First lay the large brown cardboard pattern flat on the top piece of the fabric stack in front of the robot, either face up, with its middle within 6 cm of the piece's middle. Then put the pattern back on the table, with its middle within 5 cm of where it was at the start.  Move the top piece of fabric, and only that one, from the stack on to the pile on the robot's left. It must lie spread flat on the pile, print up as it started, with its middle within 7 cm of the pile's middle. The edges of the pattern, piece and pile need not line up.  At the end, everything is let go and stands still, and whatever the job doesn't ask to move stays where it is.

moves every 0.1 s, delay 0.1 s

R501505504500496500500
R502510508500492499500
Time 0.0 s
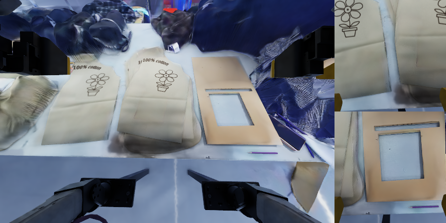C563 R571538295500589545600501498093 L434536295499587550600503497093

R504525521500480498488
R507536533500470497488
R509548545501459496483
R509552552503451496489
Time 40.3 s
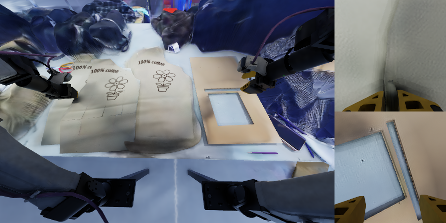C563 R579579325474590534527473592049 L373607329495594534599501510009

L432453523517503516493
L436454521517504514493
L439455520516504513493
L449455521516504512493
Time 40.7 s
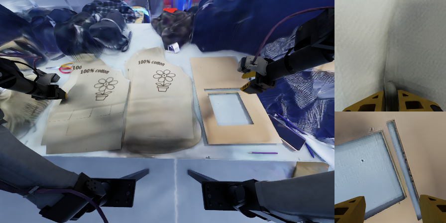C563 R579579325474590534527473592049 L356607327491594534599505511009

L458454523517504512493
L470457524517504512493
L475460527517505512493
L477465528517504513493
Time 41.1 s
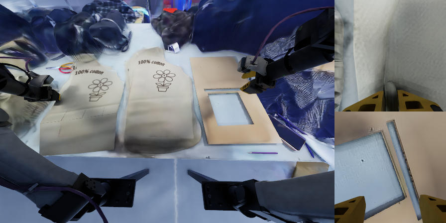C563 R579579325474590534527473592049 L351608326492594534599505511009

L476471528517504513493
L476475528517503513493
L476478528517503513493
L476479529517503513493
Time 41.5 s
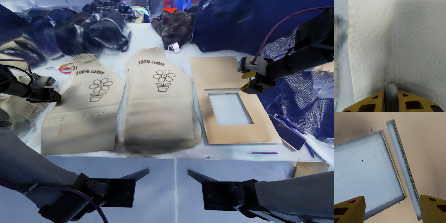C563 R579579325474590534527473592049 L351610326492594534599504510009

L476481528517503513493
L476479528516503513493
L476478528515502513493
L476477528515502513493
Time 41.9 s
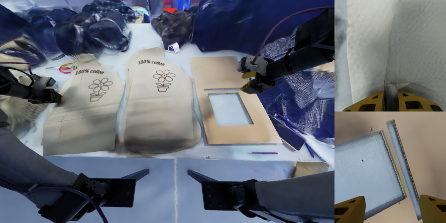C563 R579579325474590534527473592049 L351611326493593536599504510009

L476477528515502513493
L475477527515502513493
L476477528515502513493
L476477528515502513493
L476477528515502513493
L476477528515502513493
L476477528515502513493
L476477528515502513493
L476477528515502513493
L476477528515502513493
L500500500500500500493
hold
L498499502
L498499502
L498494502
L497490503
L496484504
L495478506
L491477510505501504493
L487475514509501508493
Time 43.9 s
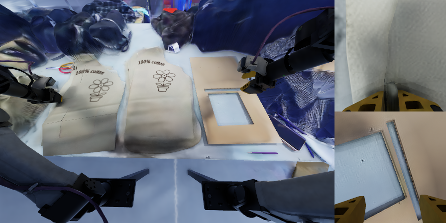C563 R579579325474590534527473592049 L352611325495594534599502510009

L482476518512502511493
L479476522515502514493
L476475525517503515493
L474475528518503516493
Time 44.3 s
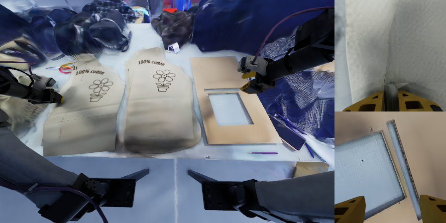C563 R579579325474590534527473592049 L352611325494593535599503510009

L474475527517503515493
L475475527516503515493
L475474526515503514493
L475475526515502514493
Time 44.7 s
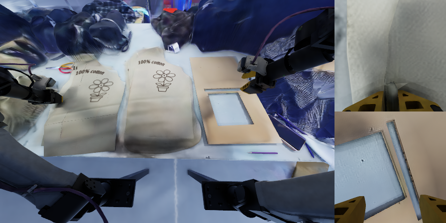C563 R579579325474590534527473592049 L352611325493592537599504510009

L475475526515502514493
L475474526515502514493
L475475526514503514493
L475475526514502514493
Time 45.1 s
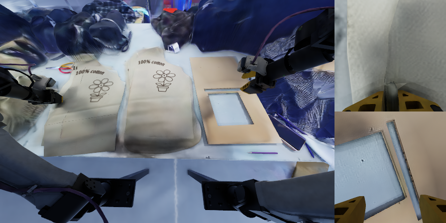C563 R579579325474590534527473592049 L352611325493592538599504510009

L475474526514502514493
L475475526514502514493
L475475526514502514493
L475475526514502514493
L475475526514503514493
L500500500500500500493
hold
L498499502
L498499502
L498494501
L498489501
L499484501
L499480500
L498480500
L498481501
L496481502
L495481503503500503493
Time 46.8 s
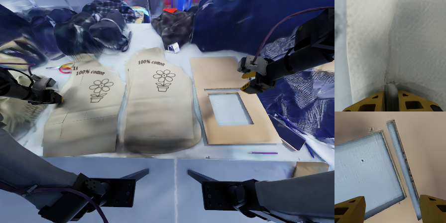C563 R579579325474590534527473592049 L352611324494593536599502510009

L495481503503500503493
L494481504503500503493
L494482504503500503493
L494483504503500503493
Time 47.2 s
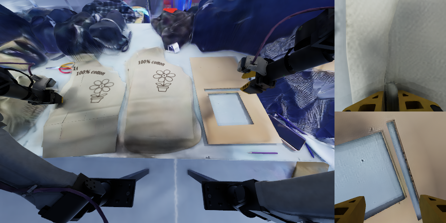C563 R579579325474590534527473592049 L353611324495594535600501510009

L492483506504500504493
L491484507505500505493
L490485508505500505493
L491485508505500505493
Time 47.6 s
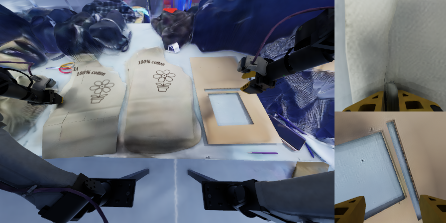C563 R579579325474590534527473592049 L354611323497594534600500510009

L491485508505500505493
L491486508505500505493
L491482508507500507493
L492480507509501508493
L492478507511501510493
L493481507512501510493
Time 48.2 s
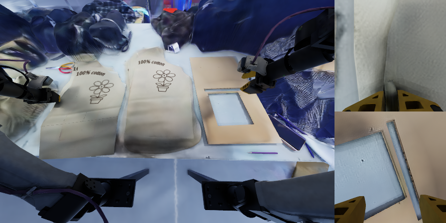C563 R579579325474590534527473592049 L353606323493593537599504510009

L494485508513502510493
L494486509514503510493
L494485511514503510493
L494483513514503510493
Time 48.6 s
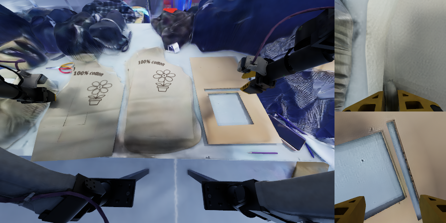C563 R579579325474590534527473592049 L352602322486589544599511511009

L492486516512503508493
L491491518510503506493
L490495519508503504493
L490497520507503502493
